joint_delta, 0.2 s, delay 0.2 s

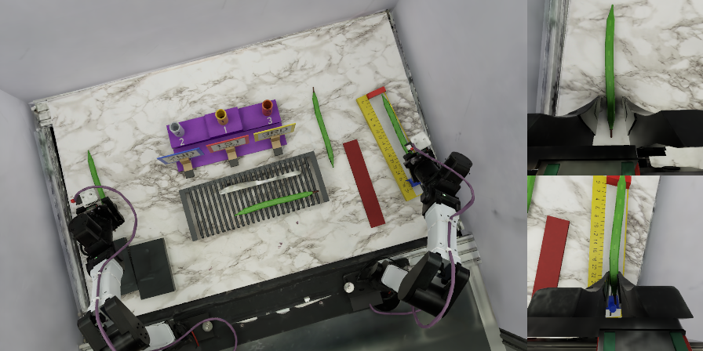R joints -41 87 43 -6 -31 -48, 316 -486 66, 76 4 -65, 22 -96 20, 15. L joints 18 104 46 17 9 6, 411 418 19, 76 9 -64, 12 -99 0, 43. Camera 236 -21 1342, 11 -3 -99, -27 -96 0

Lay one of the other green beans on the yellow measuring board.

R500505496509500500485 L502501499505499499501
